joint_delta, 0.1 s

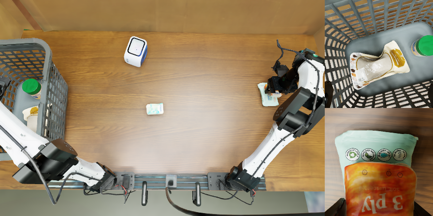R joints -30 138 118 -73 0 -33, 400 -480 53, -1 1 -100, 2 -100 -1, 56. L joints 47 101 124 -88 -16 -29, 222 558 340, 7 48 -87, 99 -16 -1, 97. Camera 11 48 914, 33 -1 -94, 1 -100 1

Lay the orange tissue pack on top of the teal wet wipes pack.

R501510502498500496515 L500500500500500500501
